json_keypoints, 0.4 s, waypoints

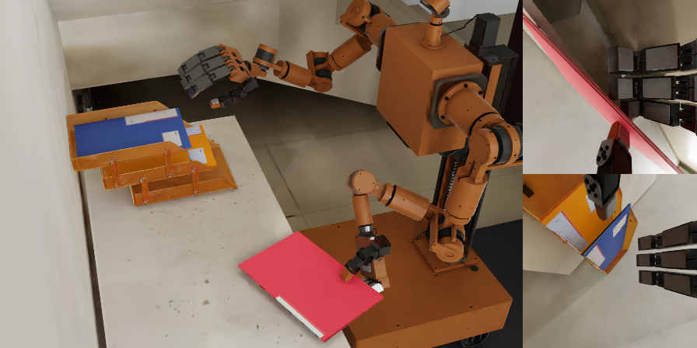R 658 -295 275, 67 -12 -73, -70 22 -68, 74, tips -132 -43 139, -176 -128 132, -152 -157 130, -128 -183 116. L 435 366 -2, 98 5 17, 18 -13 -98, 0, tips -138 70 117, -116 87 109, -72 90 95, -46 109 82. Base. Head 0 42. Camera 1034 1539 1374, -24 -76 -61, -96 30 0
{"right": {"points": [577.2, -281.2, 363.1, 690.6, -305.8, 307.0, 624.8, -285.0, 243.3], "thumb": [-132.4, -42.9, 139.1], "index": [-176.3, -128.4, 131.7], "middle": [-152.3, -157.5, 130.3], "ring": [-128.3, -183.4, 116.4]}, "left": {"points": [316.7, 360.4, -22.3, 436.5, 364.9, -11.3, 432.9, 367.5, 8.2], "thumb": [-138.2, 69.8, 117.1], "index": [-116.3, 86.9, 109.1], "middle": [-72.5, 90.1, 94.7], "ring": [-46.3, 109.4, 82.2]}, "base": [0.0, 0.0, 0.000], "head": [0.001, 0.732]}

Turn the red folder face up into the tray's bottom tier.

{"right": {"points": [590.5, -328.9, 395.8, 687.5, -328.9, 311.1, 606.8, -307.1, 270.0], "thumb": [-132.3, -42.2, 139.6], "middle": [-152.0, -157.2, 130.4], "ring": [-128.1, -183.3, 116.5]}, "left": {"points": [318.9, 331.6, 15.2, 428.2, 288.4, 41.3, 422.2, 289.4, 60.4], "thumb": [-138.7, 69.6, 117.2], "index": [-116.8, 87.4, 109.5], "ring": [-46.1, 109.1, 81.5]}, "head": [0.000, 0.731]}
